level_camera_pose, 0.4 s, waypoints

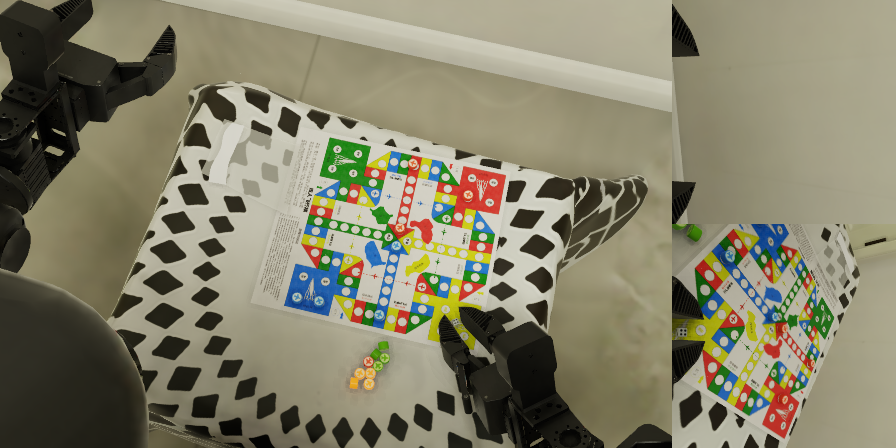R 141 946 242, -36 57 74, 90 0 44, 17. L -219 784 554, 37 27 89, 92 0 -39, 94. Camera 967, 0 93 36, 100 0 0
R535736311464557574590500544017 L445696389537527589592500461094

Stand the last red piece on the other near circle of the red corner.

R534731310464561570589500546018
